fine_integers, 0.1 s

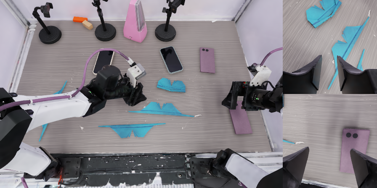R 237 -386 97, 52 18 -84, 7 -98 -17, 85. L 275 -24 77, 31 -81 -49, -83 -48 27, 32. Camera 15 -13 709, 38 -1 -92, 0 -100 1
23706,-38630,9676,-28483,-388,-8084,8508,27534,-2404,7664,20180,-9630,9525,3174

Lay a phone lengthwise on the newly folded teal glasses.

21310,-41521,8563,-29288,-850,-7131,8600,24246,1222,7803,19350,-10975,9730,3178
